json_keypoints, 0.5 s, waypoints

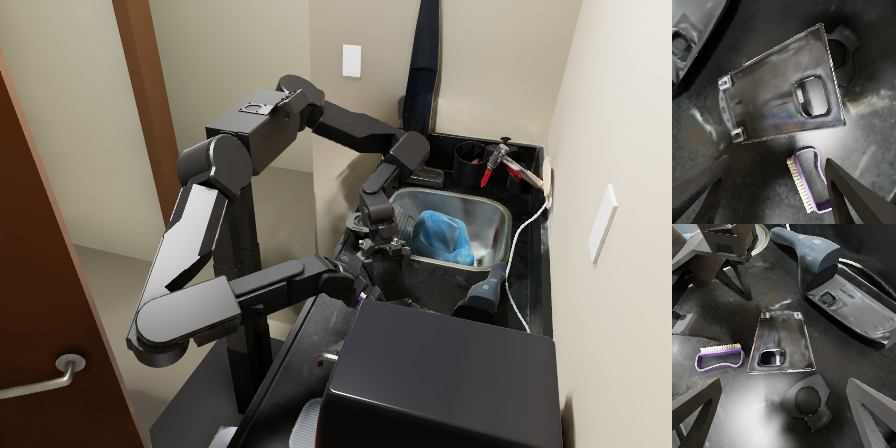R 459 -169 200, 46 61 -64, 80 -60 0, 99. L 468 -38 134, 29 -35 -89, -80 -60 -3, 75. Base. Camera 687 -985 959, -29 77 -56, 94 35 0
{"right": {"points": [403.0, -241.9, 277.0, 411.2, -133.0, 199.5, 505.9, -204.8, 199.7]}, "left": {"points": [432.3, 3.6, 240.8, 429.7, -67.2, 132.9, 505.6, -9.6, 135.4]}, "base": [0.0, 0.0, 0.000]}

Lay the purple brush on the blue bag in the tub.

{"right": {"points": [403.4, -242.0, 277.0, 410.4, -132.7, 199.6, 505.9, -204.9, 198.9]}, "left": {"points": [382.2, 3.1, 206.0, 397.0, -65.7, 97.9, 455.3, 8.6, 99.9]}}
